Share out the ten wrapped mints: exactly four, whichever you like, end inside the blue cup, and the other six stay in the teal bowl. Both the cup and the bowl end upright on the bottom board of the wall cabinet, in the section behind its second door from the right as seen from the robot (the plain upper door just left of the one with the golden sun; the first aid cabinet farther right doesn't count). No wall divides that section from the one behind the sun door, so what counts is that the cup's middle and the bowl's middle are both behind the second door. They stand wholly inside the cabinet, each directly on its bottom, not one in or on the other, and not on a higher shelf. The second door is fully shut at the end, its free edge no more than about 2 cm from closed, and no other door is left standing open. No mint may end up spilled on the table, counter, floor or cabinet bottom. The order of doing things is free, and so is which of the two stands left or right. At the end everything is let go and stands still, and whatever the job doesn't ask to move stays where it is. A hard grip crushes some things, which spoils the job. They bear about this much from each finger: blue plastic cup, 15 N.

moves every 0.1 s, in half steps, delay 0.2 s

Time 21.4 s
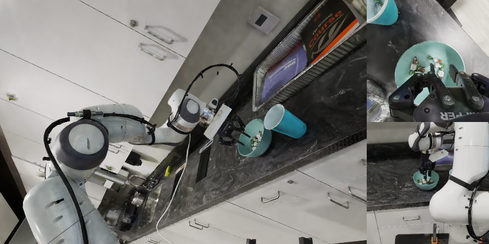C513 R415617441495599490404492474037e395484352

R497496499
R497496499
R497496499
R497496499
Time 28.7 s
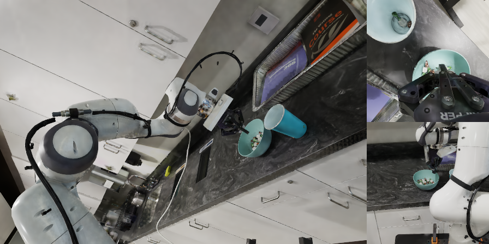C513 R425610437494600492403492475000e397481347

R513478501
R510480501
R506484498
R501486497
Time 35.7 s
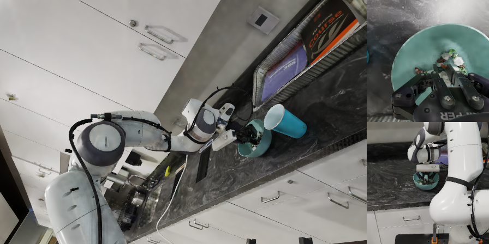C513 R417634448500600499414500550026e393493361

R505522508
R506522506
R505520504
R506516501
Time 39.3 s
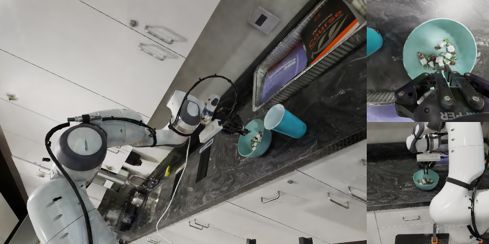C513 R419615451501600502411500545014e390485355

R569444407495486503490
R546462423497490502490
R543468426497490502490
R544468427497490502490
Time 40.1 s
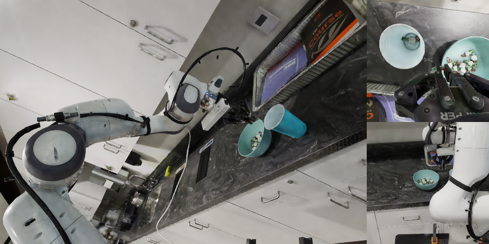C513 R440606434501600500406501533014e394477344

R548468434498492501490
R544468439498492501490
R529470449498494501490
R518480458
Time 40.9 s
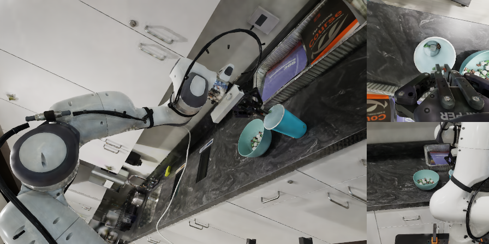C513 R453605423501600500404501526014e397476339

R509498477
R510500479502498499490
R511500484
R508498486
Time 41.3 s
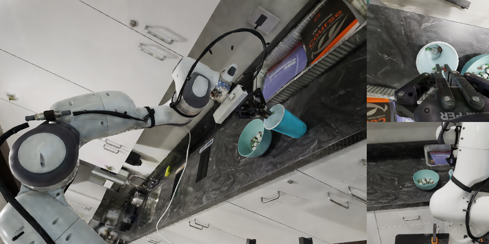C513 R454606421500600499403500526014e398476339

R507494489
R505490490
R504490491
R504488491
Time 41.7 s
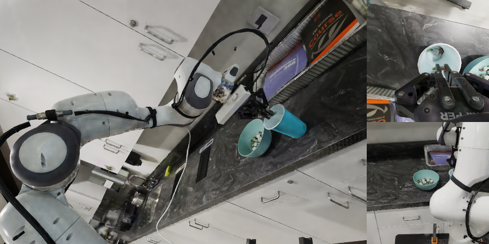C513 R454608420500600500403500525014e399476339

R504488491
R504488491
R499490491
R496490493
R493490497
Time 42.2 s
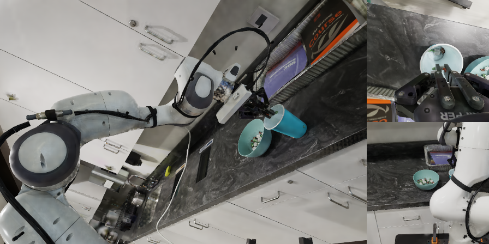C513 R456607420500600500403500525014e399476339

R494492499
R497496499
R499500498
hold
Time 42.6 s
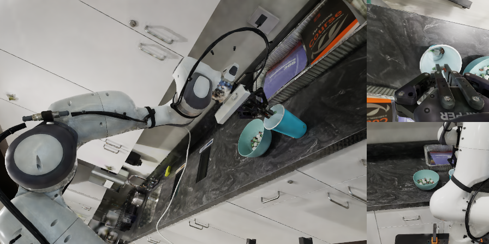C513 R455606419500600501403500525014e398475338

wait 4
R502514503
R502526503
R503540505
R504550507
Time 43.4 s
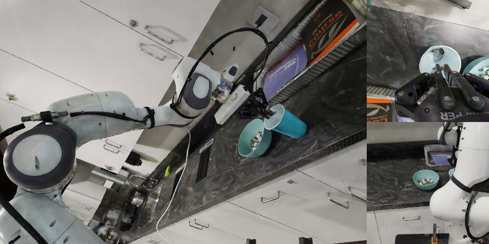C513 R455606419500600500403500525014e398475338

R505554508
R508556509
R507548507
R508538505
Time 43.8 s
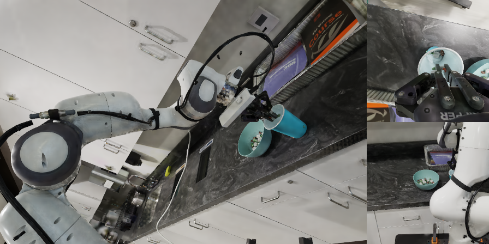C513 R454611419500600501403499525014e399477339

R508530505
R507526503
R508520502499500498514
R508516502499500498507
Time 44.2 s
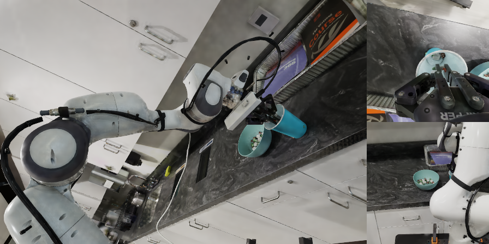C513 R454616419499600501403499525014e401479341

R508512502499500498507
R509510504
R509510504
R508510505
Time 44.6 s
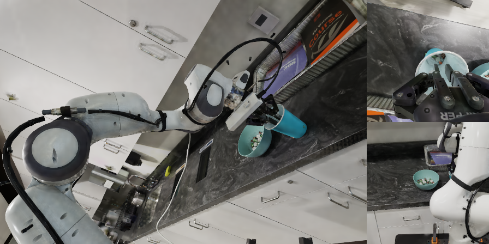C513 R454617418499600501403499525021e402479341

R507508503
R508504505
R507502503
R505500504
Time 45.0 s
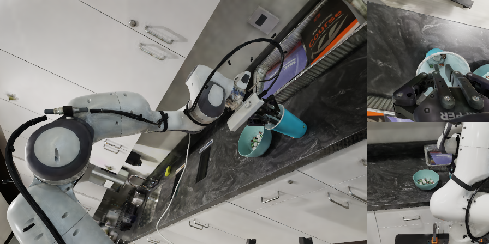C513 R454618418499600500403499524021e402480342

R497484499
R494470494
R492442495
R491414494
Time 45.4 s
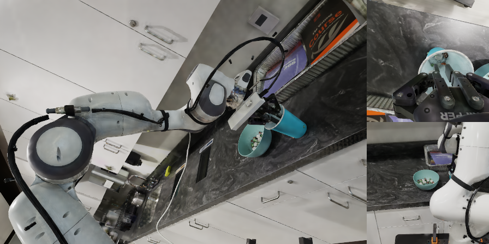C513 R455618419500600501403500525021e402480342

R467396507497496502517
R439388520496492505517
R412418529495488508515
R395450536496486509506
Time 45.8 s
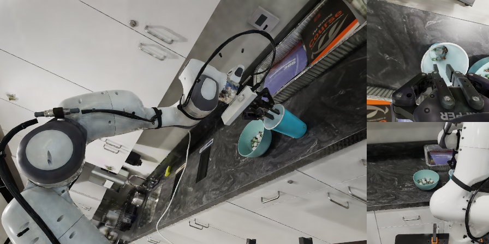C513 R456609421501600502403501524028e400477340

R390478536498484511500
R417492522498490511500
R418496521498490511500
R416498525498490511500
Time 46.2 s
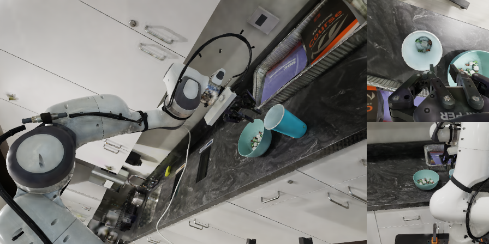C513 R444602428500600501401499516038e395474339

R405500534498486511500
R420500527498490511500
R417500529498490511500
R417500533497488514500
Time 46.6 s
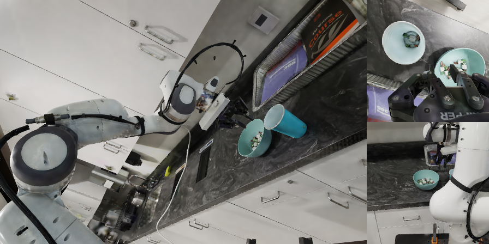C513 R434602433498600501401498510038e393475340

R409502539497486514500
R425500531496490512500
R428518529498490511500
R436530526498492511500
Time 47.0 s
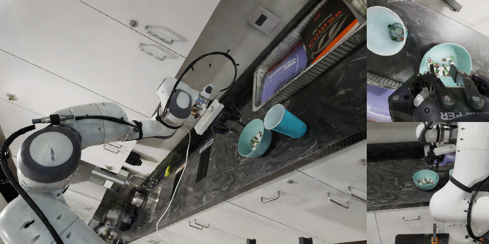C513 R425603438495600501400495505038e392475342

R439540524498492511500
R444540524498492511500
R458526519500496507500
R472524515502498506500
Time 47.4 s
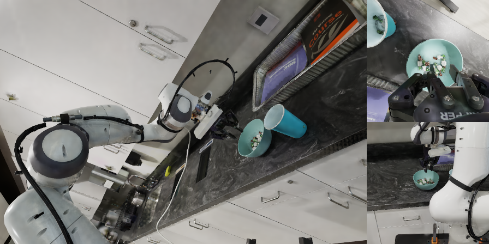C513 R416607442493600499400493499038e392478346

R480522510
R485522507
R484522505
R485520507
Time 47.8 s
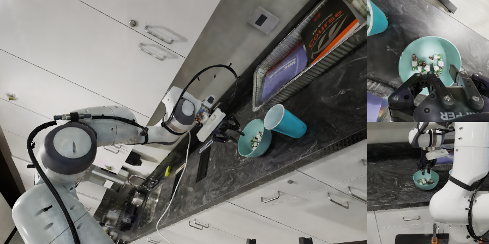C513 R413611443491600499400491498038e393480349

R487520506
R487518506
R487518506
R489512505
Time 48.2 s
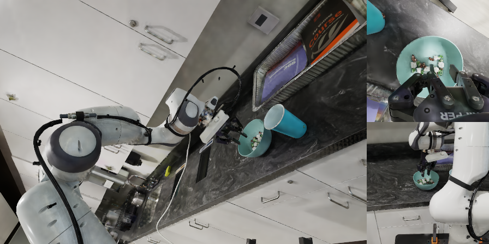C513 R413615444491600499400491498038e393482350

R489506505
R490500504
R490498504
R489498502
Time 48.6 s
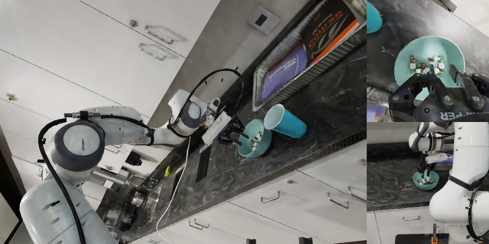C513 R413617444490600499401490498038e394483351

R493498500
R496498500
hold
hold
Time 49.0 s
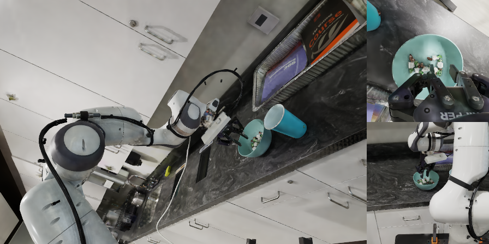C513 R412617444490600499401490498038e394483351

hold
hold
hold
hold
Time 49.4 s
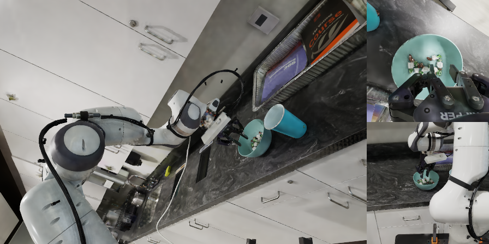C513 R411617445490599499401490498038e394483351

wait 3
R503520505500498500492
R505544511500498500492
R503570512500498500494
R503584512
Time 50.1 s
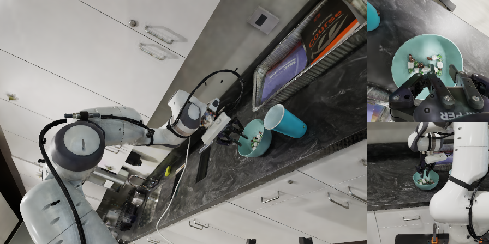C513 R412617445490599499401490498033e394484352

R502574511
R504568510
R504556510
R505544508
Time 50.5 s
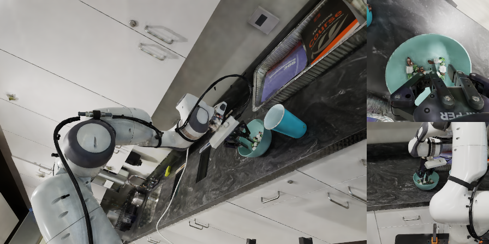C513 R411626445489599499401489498030e395488355

R504538507
R504534507
R503528505
R502526503
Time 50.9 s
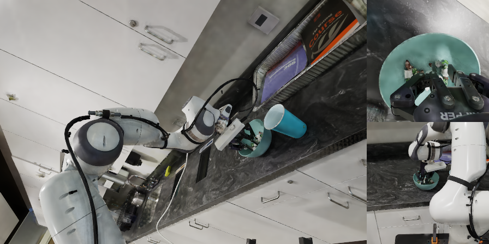C513 R411632445489599500401489498030e396491358

R502528503
R502524503
R503524501
R503524501
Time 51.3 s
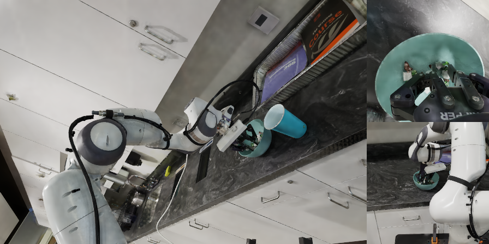C513 R411634445488599500401488498030e397492359

R502522499
R502520499
R501518497
R501514497
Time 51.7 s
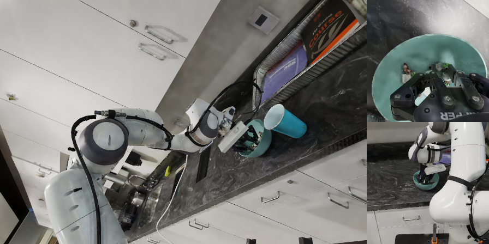C513 R411636445488599500401488498030e397493359

R502512496
R502512496
R502512496
R502510496
R502510496
R501510497
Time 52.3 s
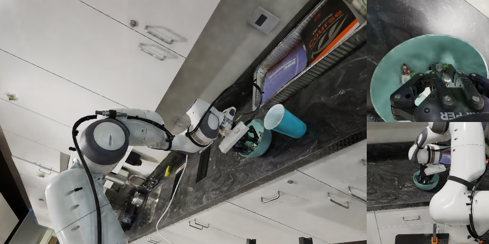C513 R411636445489599500401489498030e397494360

R501508497
R499504498
hold
hold
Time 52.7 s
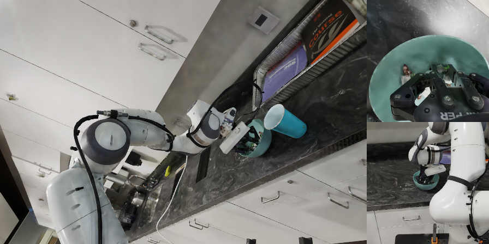C513 R411637445490599499401490496030e397494360

R499502498498502501469
R499502498498502501469
R497502499498502501472
R497502499498500501481
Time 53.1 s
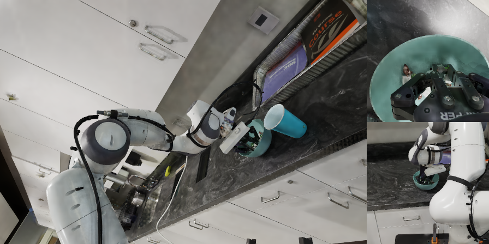C513 R411637445490599499401490497028e397494360

R497502499498500501482
R497502499498500501482
R497502499498500501482
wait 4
R498488494
R499476491
R501450494
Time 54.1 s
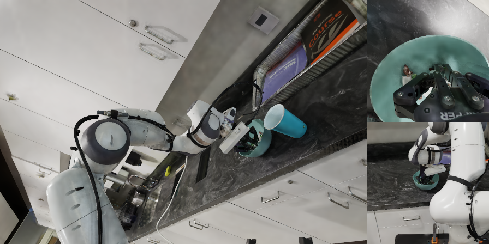C513 R411638445490599499401490497018e397494360

R505424497
R510382501502506499490
R514348503502512496490
R522330491501522494490
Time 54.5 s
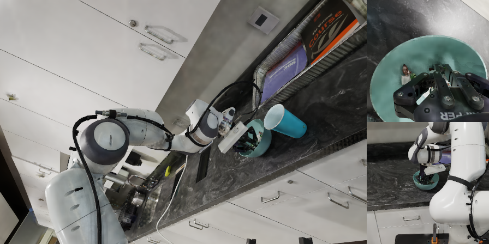C513 R411635444489599498401489497018e397492359

R528324477501528494490
R544358458501530494490
R558394442501528494490
R567426434502526496490
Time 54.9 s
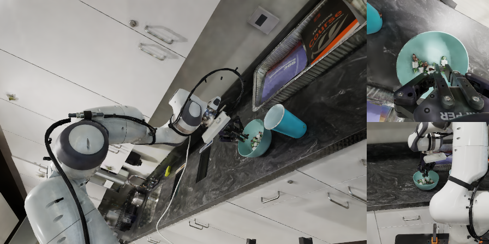C513 R415615446492600498401492507018e394484352

R572450431502524496490
R573462432503522498490
R573466435503522498490
R574466437503522498490
